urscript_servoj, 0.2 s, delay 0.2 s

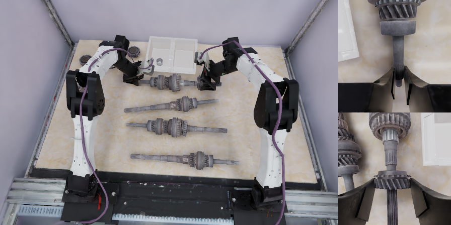R joints 11 132 111 -49 -44 -66, 482 -109 73, 10 74 -67, 99 -10 4, 67. L joints -7 142 123 -62 31 85, 504 188 22, 6 -53 -84, -99 5 -9, 17. Camera -81 16 840, 46 2 -89, 4 -100 0
servoj([0.1988, 2.3012, 1.9350, -0.8485, -0.7621, -1.1466]) # right
rq_move(67) # right
servoj([-0.1234, 2.4775, 2.1451, -1.0824, 0.5447, 1.4782]) # left
rq_move(206) # left

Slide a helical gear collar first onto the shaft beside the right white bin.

servoj([0.2815, 2.3404, 1.9765, -0.7622, -0.6988, -0.9932]) # right
rq_move(115) # right
servoj([-0.1259, 2.4670, 2.1341, -1.0751, 0.5554, 1.4758]) # left
rq_move(255) # left
